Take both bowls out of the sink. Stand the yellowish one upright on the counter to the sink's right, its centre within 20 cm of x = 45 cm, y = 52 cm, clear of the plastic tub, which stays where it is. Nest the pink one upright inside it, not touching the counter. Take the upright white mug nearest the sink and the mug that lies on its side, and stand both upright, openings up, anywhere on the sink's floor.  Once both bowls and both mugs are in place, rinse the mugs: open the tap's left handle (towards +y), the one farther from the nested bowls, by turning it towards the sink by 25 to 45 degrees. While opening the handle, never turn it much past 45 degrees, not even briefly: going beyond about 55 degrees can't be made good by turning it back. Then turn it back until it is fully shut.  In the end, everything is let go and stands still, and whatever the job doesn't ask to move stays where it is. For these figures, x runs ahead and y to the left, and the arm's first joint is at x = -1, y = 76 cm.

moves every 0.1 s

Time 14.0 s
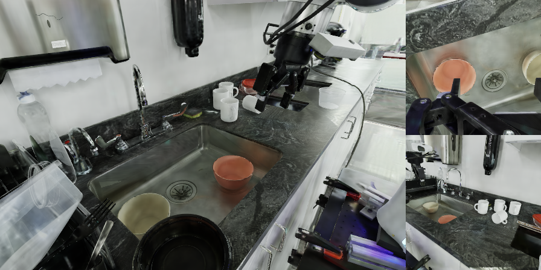C530 R535556370478598502419483444086e649465309

R488509501499499500460
R477519501499497499460
R465527502498496499460
R457532502498495499468
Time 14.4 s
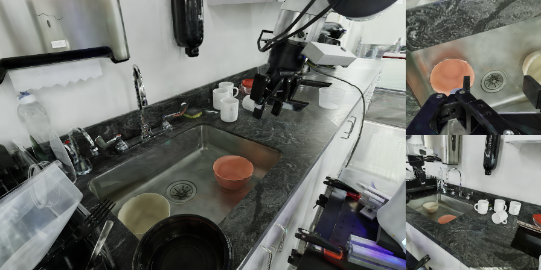C530 R531560371479598502419483443060e644462313

R452533502497495499477
R450533502496494499486
R449533502496494499495
R448532503496494499500
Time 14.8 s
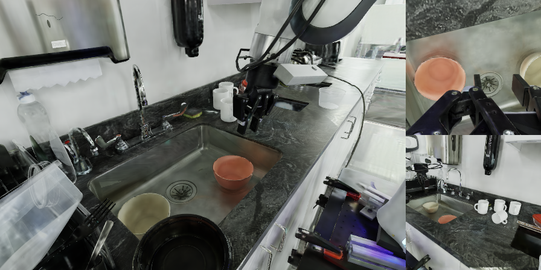C530 R520570371481598499421484440041e629456323

R448532503496494500500
R447532502496493500500
R448533502496493500500
R448533502496494500500
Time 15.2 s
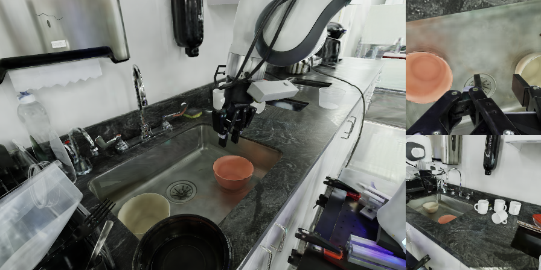C530 R509579372482598496424484437041e612455333

R448533503496494500500
R448533503497494501500
R448533504497493501500
R448533504497493500500
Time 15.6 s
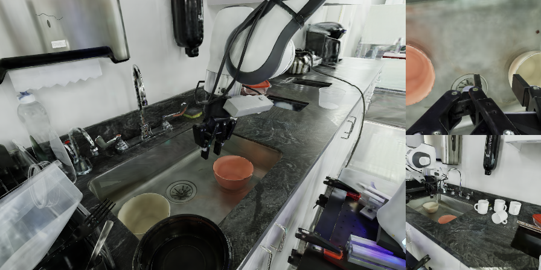C530 R498587372483598492426482435041e599457341

R449533505498493500500
R449533506498493500500
R449533506499493500500
R449533506499493500500
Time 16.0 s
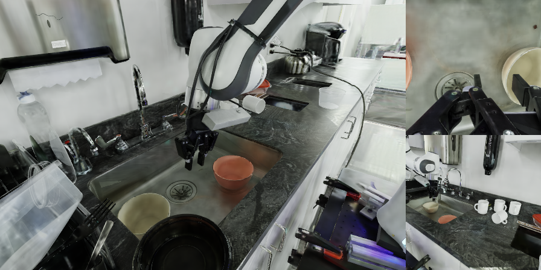C530 R486597372485598488429481433041e585463349

R451532506499493500500
R461524506499495501500
R466521506500495501500
R470517506500495501500
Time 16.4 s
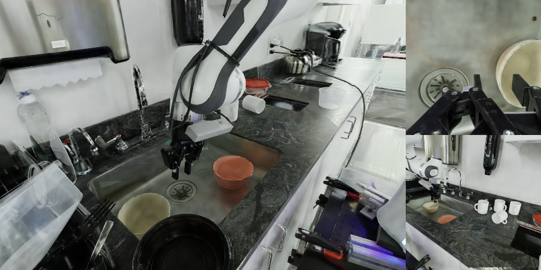C530 R476606373486598486431480430041e574470355

R472514506500495501500
R475512505500495501500
R479510505501496500500
R482508504501496500500
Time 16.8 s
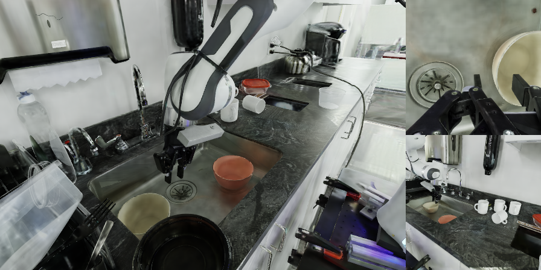C530 R470609373485598485433479429041e569474357

R485507503501496500500
R486506503501496499500
R487506504501496499500
R488505504500497499500
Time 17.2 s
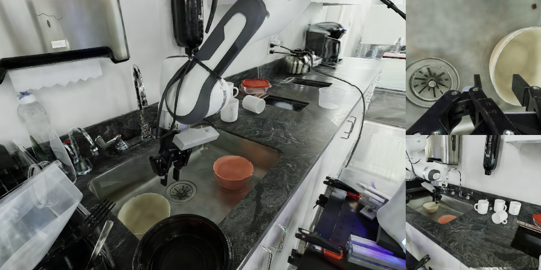C530 R467611373485598484434478428041e566477358

R491504504500497499500
R494502504500497499500
R496500503501497499500
R497499503501497499500
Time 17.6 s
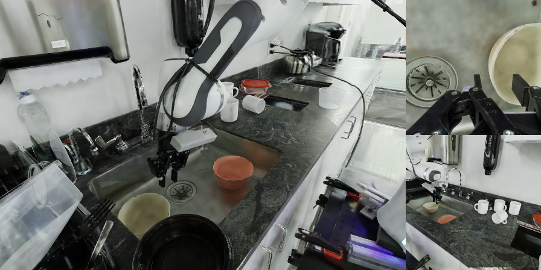C530 R466613374485598484434478429041e565478359

R498498503501497499500
R498498503501497499500
R499498503
R499499502
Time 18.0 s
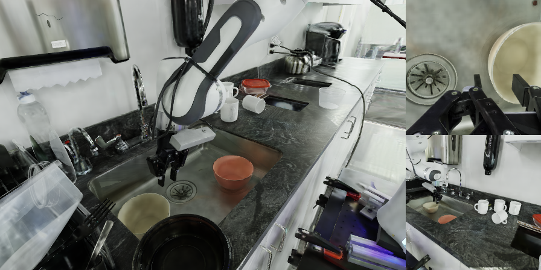C530 R465612374486598484435479427041e565478359

hold
hold
hold
hold
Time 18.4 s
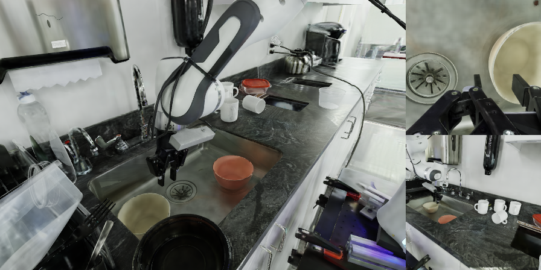C530 R465612374486598485435479427041e564479359

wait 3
R495511497
R490523493
R490523494
R490528495
R490528498
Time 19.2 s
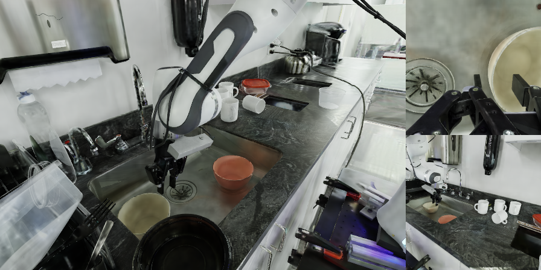C530 R464619372489598483436480426041e561482359

R491526501501502502500
R491524501501502502500
R491518502501502503500
R492515501501502503500
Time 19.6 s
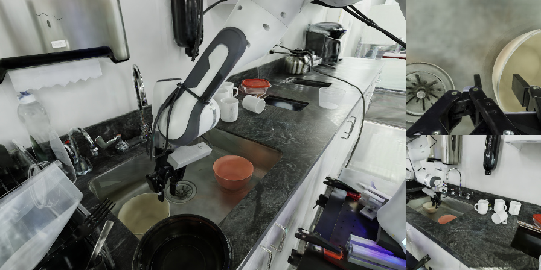C530 R464625371489598483436480426041e558487360

R492512501501502503500
R493511501501502503500
R493510501502502503500
R493510501502502503500
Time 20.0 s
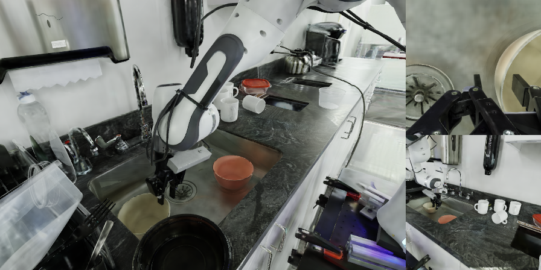C530 R463628371489598483436480426041e557489361

R493510501502501503500
R494508501501502503500
R494505501501502502500
R494503502501502502500
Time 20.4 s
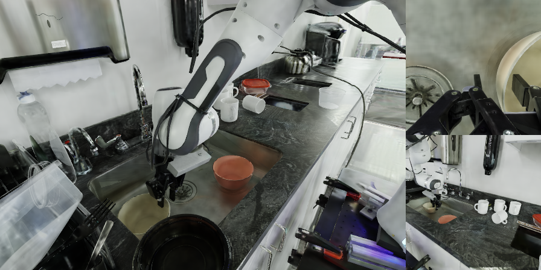C530 R463630371489598483436480426041e556490361

R494501502501502503500
R495500502501502503500
R496500501501502502500
R497501501
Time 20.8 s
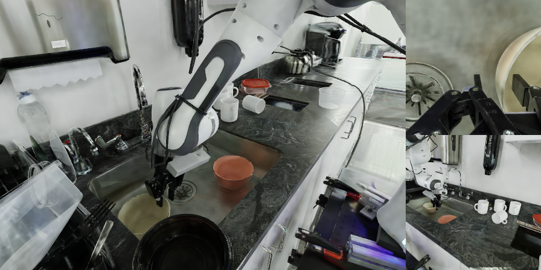C530 R462630372488598484436480426041e555490361

hold
hold
hold
hold
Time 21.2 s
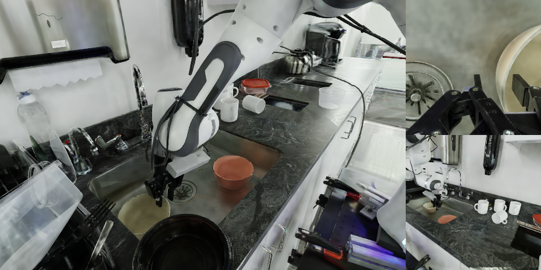C530 R461631372487598484435479427041e555491361

hold
hold
hold
hold
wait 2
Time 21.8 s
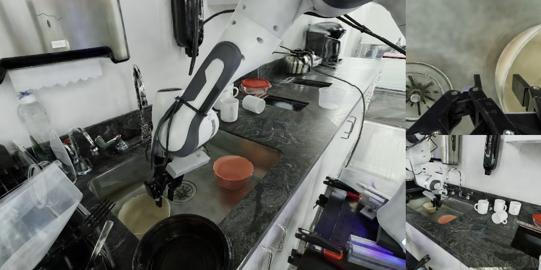C530 R461631372487598484435479427041e555491361

R501499499500500500460
R501499499500500500460
R501499499500500500461
R501499499500500500470
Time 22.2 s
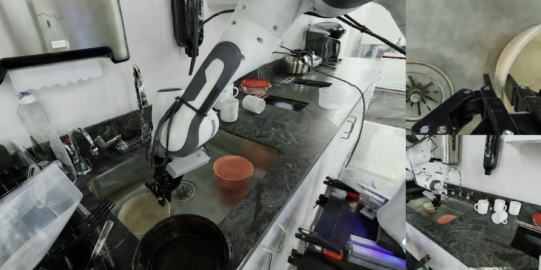C530 R461631372487598484435479427015e555491361

R501499499500500500479
R501499499500500500489
hold
hold
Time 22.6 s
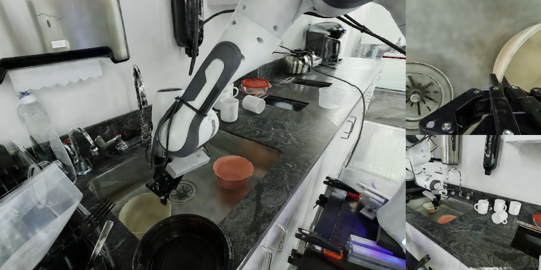C530 R461631372487598485435479427004e555490361

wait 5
R505485504
R508471509
R518455520
R528443531
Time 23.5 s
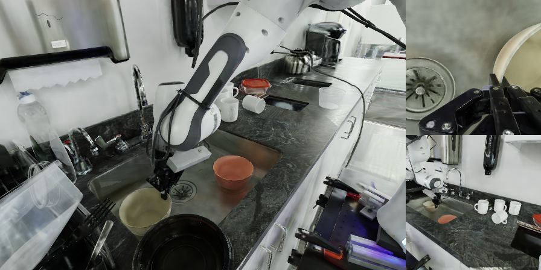C530 R462625374485598486434480427004e559486361

R538437537
R542434539498498499496
R543434537498497499496
R543435533497497499496
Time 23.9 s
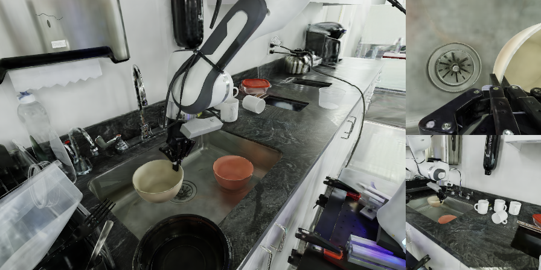C530 R472607388486598488433482428004e570475361

R531454519496497500496
R519471506496497500496
R508487495496497500496
R502496491495497500496
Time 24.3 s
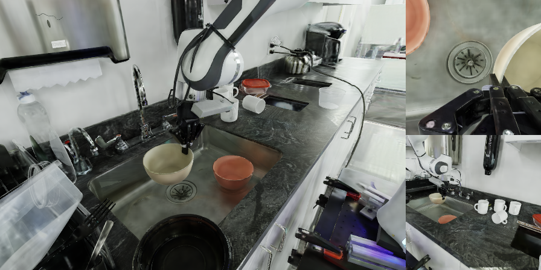C530 R479599393486598489433482427004e577469359

R499498492495497500496
R498497495496497501496
R498496498497498501496
R497496500498498501496
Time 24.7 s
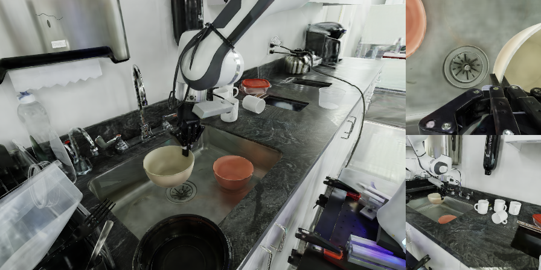C530 R479599391487598486435481427004e577469359

R498496501
R497496502
R498498501
hold
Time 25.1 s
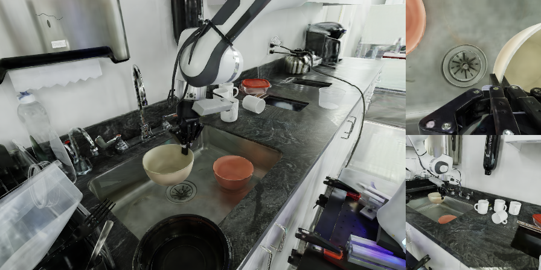C530 R479598391486598485436479426004e578469359

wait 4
R513498507
R526496515
R538493521
R536493517
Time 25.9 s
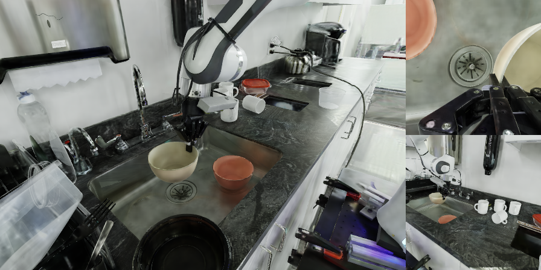C530 R483597395486598484436479427004e580468360

R540491517
R542490516
R546490517
R538492514
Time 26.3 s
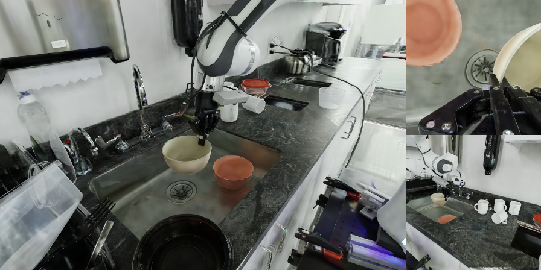C530 R492595400486598484436479427004e585465359

R540491515
R541491516
R546490519
R538492515
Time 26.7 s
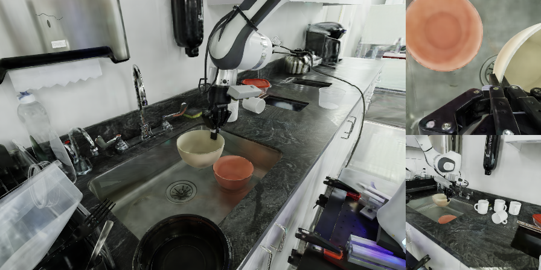C530 R504593407486598484436479427004e590463358

R539491515
R540491515
R544490518
R537492515
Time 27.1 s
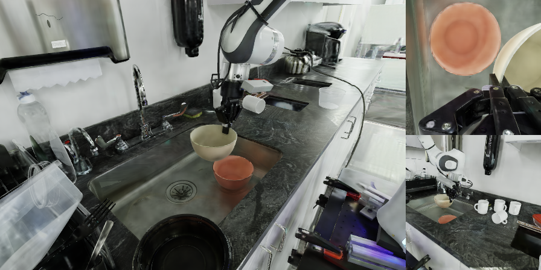C530 R514591412486598484436479426004e595461356

R538491516
R539491516
R543490518
R536492514
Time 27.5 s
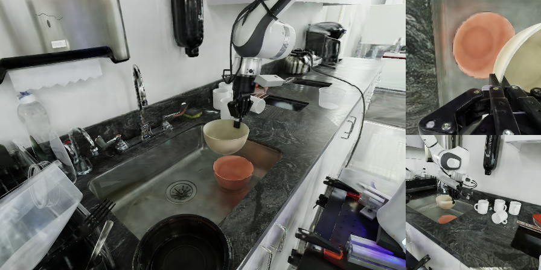C530 R523589417487598484436479426004e598459355

R537491515
R538491516
R543490519
R536492515
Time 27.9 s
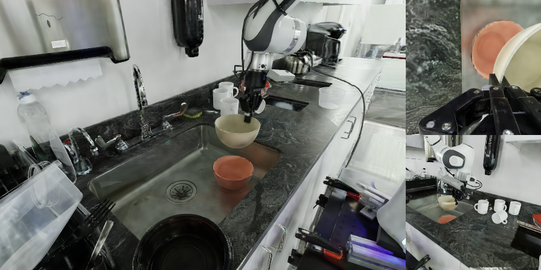C530 R534587424486598484436479427004e602458353

R537492516
R539492516
R543491519
R536493515
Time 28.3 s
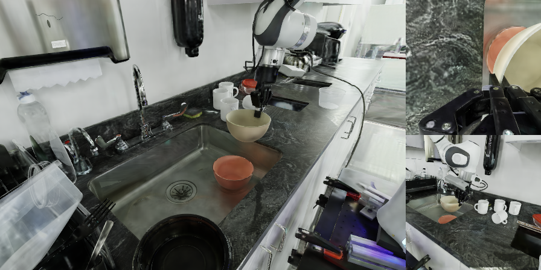C530 R544585429485597483435478427004e605457353

R539492517
R540492518
R546492520
R538493517501499497496
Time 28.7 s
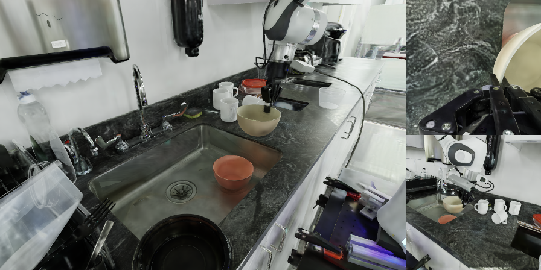C530 R553583434484597483435477427004e608457352

R540493518501499497496
R541493520502499497496
R545492525502498497496
R537494521502498497496
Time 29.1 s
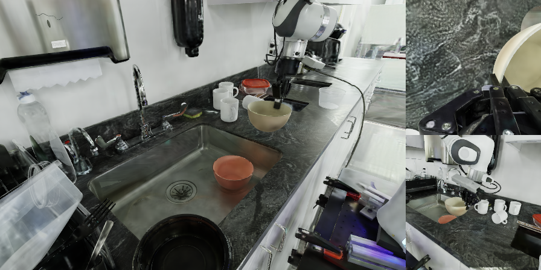C530 R564581439484597483435477427004e610457352

R532505518501499497496
R525515515501499497496
R522522513501499497496
R520524513501499497496
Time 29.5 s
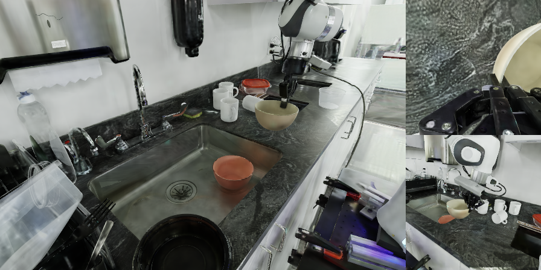C530 R570583441484597482436476427004e610457354

R515525512502499497496
R510524512503499497496
R506522512503499497496
R505520511503500498496
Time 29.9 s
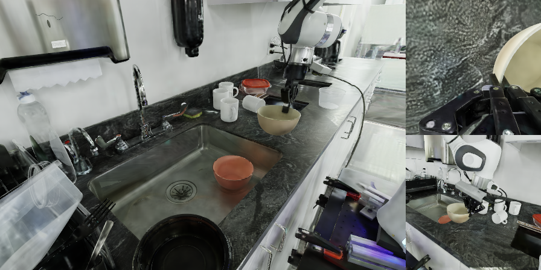C530 R572588442485597481436476427004e609458357

R504518510503500498496
R504517510504500498496
R503516510504500499496
R502515509504500499496
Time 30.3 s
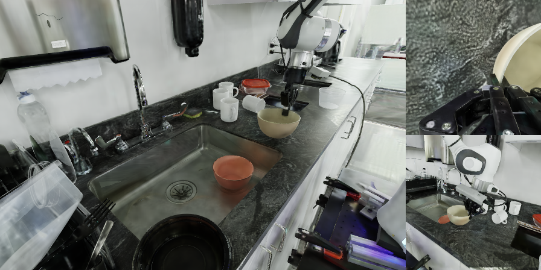C530 R573591442486597481436477427004e608459359

R502513508503500499496
R502510508503500499496
R501508508503500499496
R501507508504500500496
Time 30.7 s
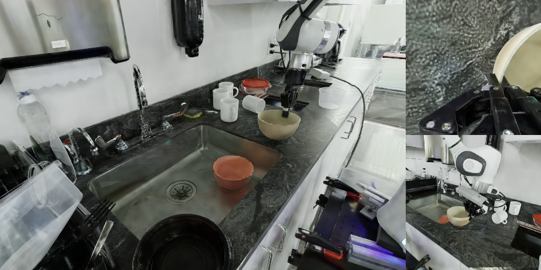C530 R573592442486597481436477427004e608459360

R501506508504500500496
R501506508504501500496
R501506506
R501505503
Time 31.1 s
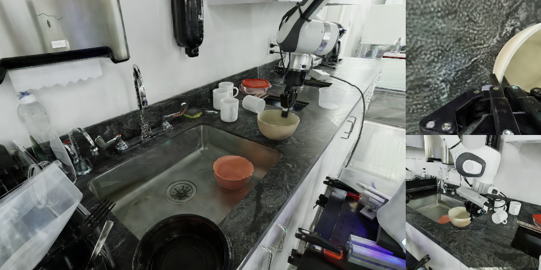C530 R573593444486598484436479426004e608459361

R500503501
hold
hold
hold
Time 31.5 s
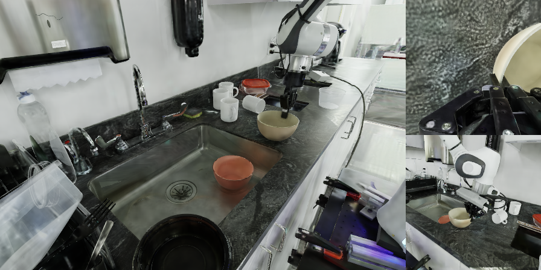C530 R573594444486598485435479426004e607459361

hold
R500499500500500500538
R500499500500500500538
R500499500500500500536
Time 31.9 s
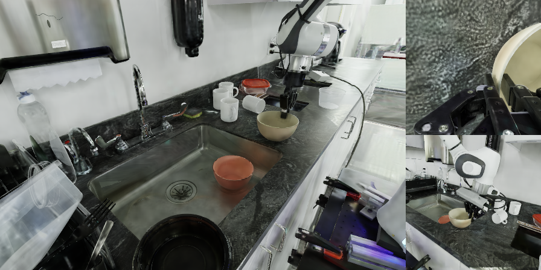C530 R573594444486598485435479426019e607459361

R500499500500500500527
R500499499500500500518
R500499499500500500510
hold
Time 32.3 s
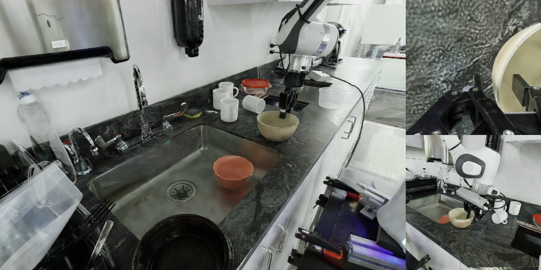C530 R573594444486598485435479426041e607459361

hold
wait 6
R503483502
R505465504
R501443507500500498500
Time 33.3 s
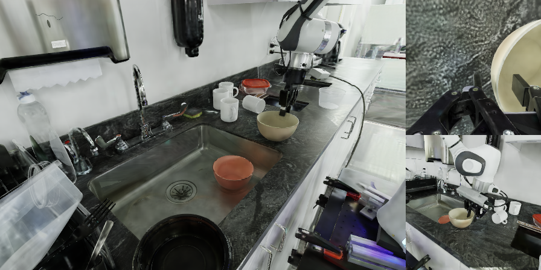C530 R573590445485598486436479426041e609459359

R497427509501500497500
R488420511502500494500
R480420512503501493500
R473439513503501492500
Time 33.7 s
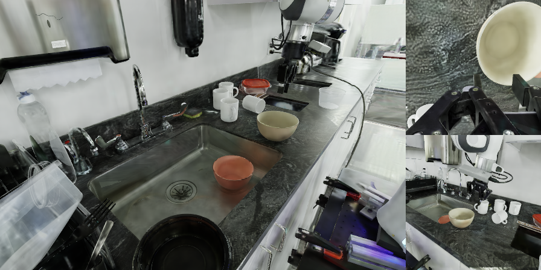C530 R568567449485598489436482425041e612456351

R468457515503501491500
R466473517502501491500
R475486516501502491500
R473495519500502491500
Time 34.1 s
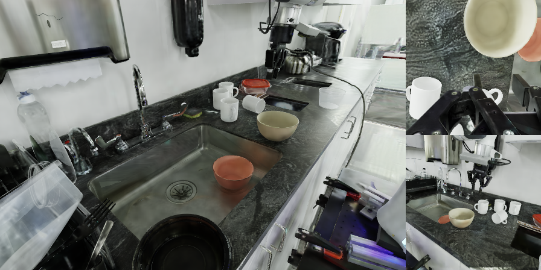C530 R558557451488599494436487424041e611456349

R470500523500502491500
R464503526501502491500
R469504523500502492500
R467506524500502492500
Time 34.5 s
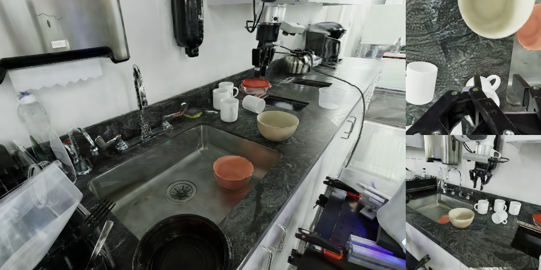C530 R546556455491599496436491424041e606458355

R466506525501502492500
R462507527501502492500
R469507523501502492500
R468513523501502492500
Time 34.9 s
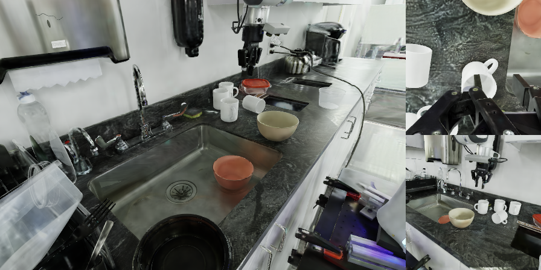C530 R535556459493600499436495424041e601461361

R468519524501502492500
R466522525501502493500
R471521523500502493500
R477525521500502494500
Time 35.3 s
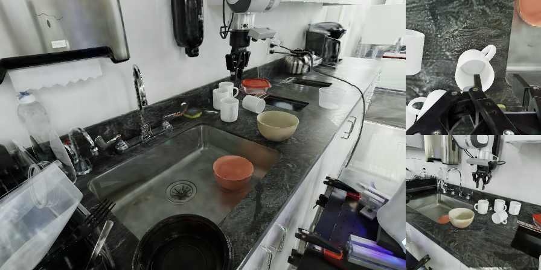C530 R526560463495600500436497424041e595464366

R483526519500503494500
R488526517500503495500
R490524516500502496500
R491521515501502496500
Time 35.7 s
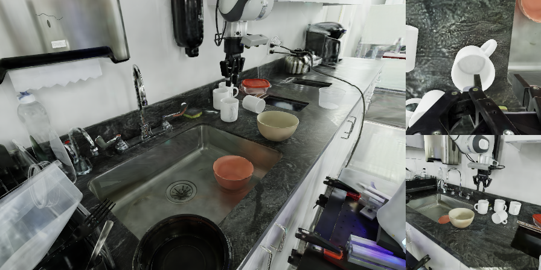C530 R522566465497600498435497424041e591468371

R492518515502502496500
R492516514502502497500
R492515513502502497500
R493515513502502497500
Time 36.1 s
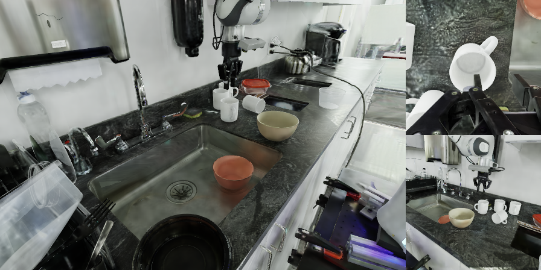C530 R520569466497600498435497424041e589469372

R493515513502502497500
R494514513502502497500
R496512512502502497500
R497510511502502497500
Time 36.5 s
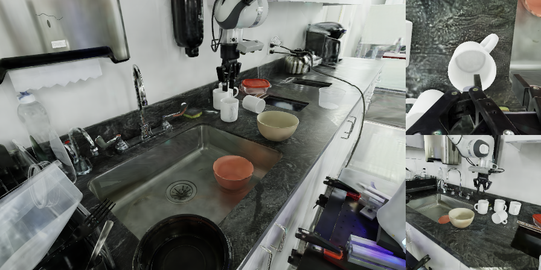C530 R519571466497600499435497424041e588470373

R498508511502502497500
R498507511502502497500
R498507511502502497500
R498507509501502498500
